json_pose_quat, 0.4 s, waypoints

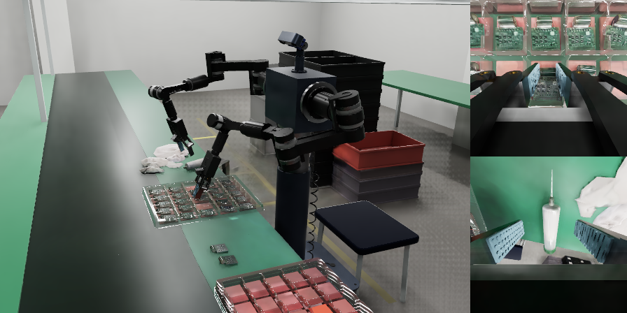R 406 -408 105, -32 -12 -94, 33 -94 0, 78. L 459 -48 27, 43 -1 -90, -2 -100 0, 27. Camera 914 1670 859, -33 -88 -34, -94 35 0
{"right": {"position": [0.406, -0.408, 0.105], "rotation": [0.031, 0.971, 0.165, -0.171], "gripper": 0.078}, "left": {"position": [0.459, -0.048, 0.027], "rotation": [0.004, 0.976, -0.009, 0.218], "gripper": 0.027}}

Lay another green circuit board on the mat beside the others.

{"right": {"position": [0.406, -0.410, 0.104], "rotation": [0.031, 0.972, 0.158, -0.171], "gripper": 0.080}, "left": {"position": [0.459, -0.048, 0.036], "gripper": 0.019}}
